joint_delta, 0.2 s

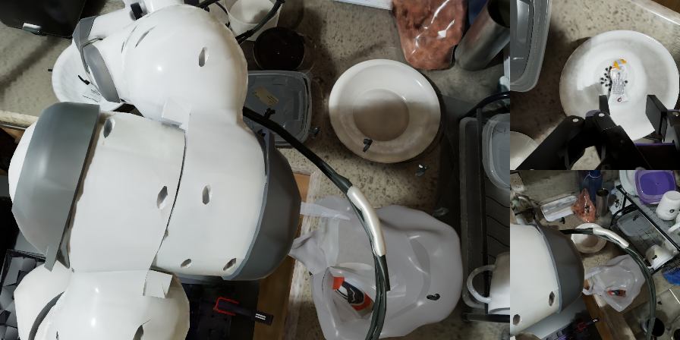R joints 32 26 58 -132 -37 140 7, 516 7 117, -1 -2 -100, -33 95 -1, 42. Camera 66 -196 1036, 28 3 -96, 12 -99 0

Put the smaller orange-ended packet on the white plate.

R518532471503466522481501
